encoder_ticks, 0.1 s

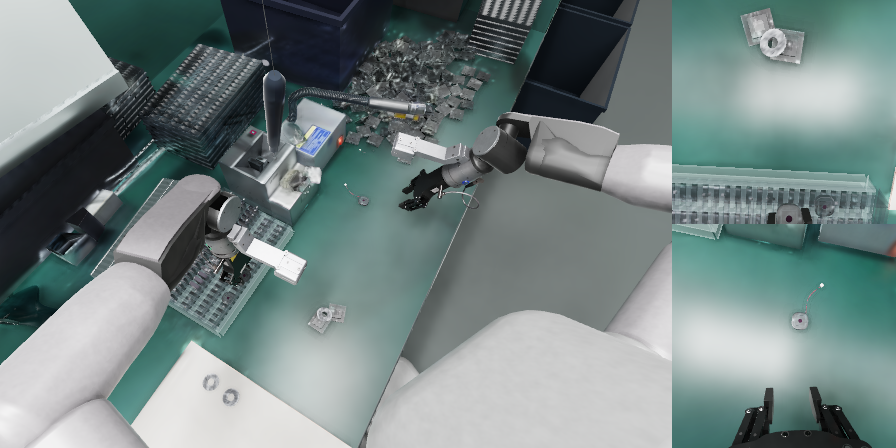R joints 63 83 -86 -100 62 35 21, 433 -329 98, 39 31 -86, 62 -78 0, 34. L joints -100 12 130 -68 -20 -12 -61, 484 73 98, 0 1 -100, -52 85 1, 24. Camera 123 88 879, 39 -27 -88, -57 -82 0
2760,2987,1075,905,2756,2441,2286,34,906,2184,3530,1279,1817,1907,1353,24

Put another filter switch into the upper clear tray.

2760,2987,1075,905,2756,2441,2286,35,906,2187,3536,1287,1834,1878,1362,13
